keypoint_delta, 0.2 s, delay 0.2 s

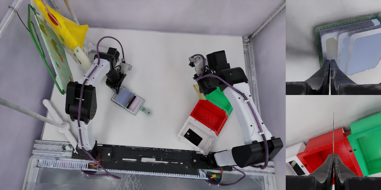R 273 791 260, -17 95 26, 85 1 53, 1. L -140 941 302, 25 95 -18, 80 -31 -51, 0. Camera 966, 0 96 28, 100 0 0

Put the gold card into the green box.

R548512506571507498558498499 L499507498499500500499500500
